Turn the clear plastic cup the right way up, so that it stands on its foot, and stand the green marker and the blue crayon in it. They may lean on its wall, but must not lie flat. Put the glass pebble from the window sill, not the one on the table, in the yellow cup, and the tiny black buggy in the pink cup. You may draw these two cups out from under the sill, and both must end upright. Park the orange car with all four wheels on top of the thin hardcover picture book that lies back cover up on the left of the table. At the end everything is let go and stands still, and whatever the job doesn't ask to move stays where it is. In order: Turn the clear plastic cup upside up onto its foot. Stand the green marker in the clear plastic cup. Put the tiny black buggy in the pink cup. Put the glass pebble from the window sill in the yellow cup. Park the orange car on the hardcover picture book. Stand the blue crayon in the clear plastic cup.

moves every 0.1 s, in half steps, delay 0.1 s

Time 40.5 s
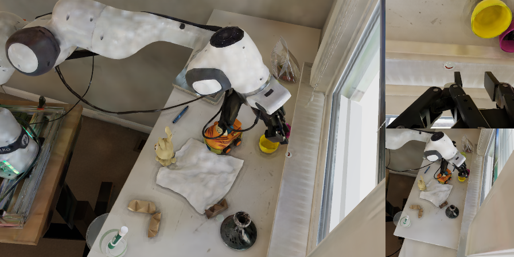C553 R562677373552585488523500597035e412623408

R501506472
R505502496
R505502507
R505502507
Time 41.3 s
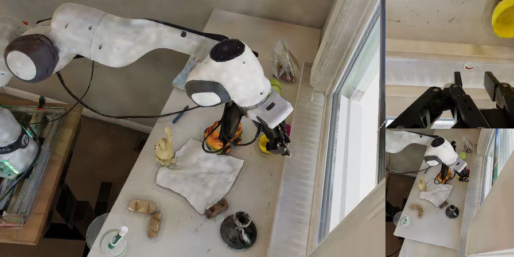C553 R562678367552585489521499598035e413624405

hold
hold
R514512497
R528522496
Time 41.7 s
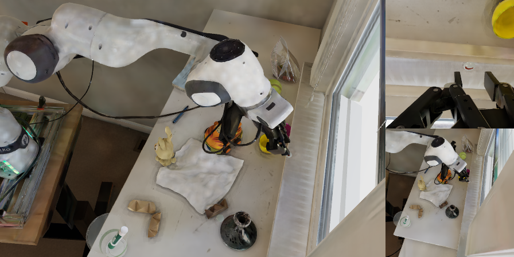C553 R562678367551585490520500598035e413625404

R532536495
R533544492
R525534493
R518518496
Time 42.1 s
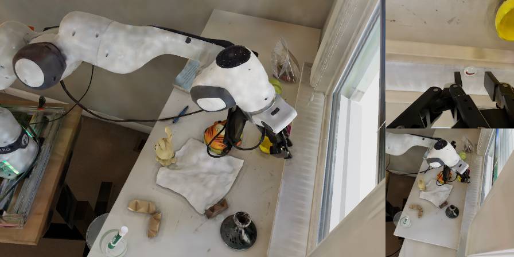C553 R565683367551586490520500598035e415629403

R512502498
R508492499
R506492500
R504496499
